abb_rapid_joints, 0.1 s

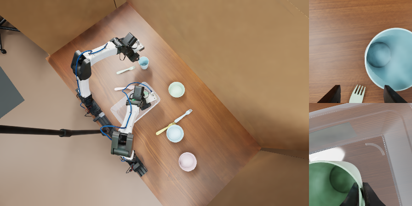R joints 41 101 69 -37 17 51, 328 -33 87, 43 0 -90, -24 -97 -11, 6. L joints 4 114 92 -46 6 5, 465 265 115, 37 -8 -93, -3 -100 7, 43. Camera 204 -263 1168, 14 17 -98, 77 -64 0
T_ROB_R: MoveAbsJ [40.9,101.1,68.5,-36.9,16.8,51.0], vmax, fine, tool0;
T_ROB_R: g_MoveTo 5.8;
T_ROB_L: MoveAbsJ [3.6,113.8,91.9,-46.4,5.7,5.0], vmax, fine, tool0;
T_ROB_L: g_MoveTo 42.9;

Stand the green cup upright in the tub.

T_ROB_R: MoveAbsJ [40.8,101.0,68.3,-36.7,18.3,50.8], vmax, fine, tool0;
T_ROB_R: g_MoveTo 0.0;
T_ROB_L: g_MoveTo 43.5;
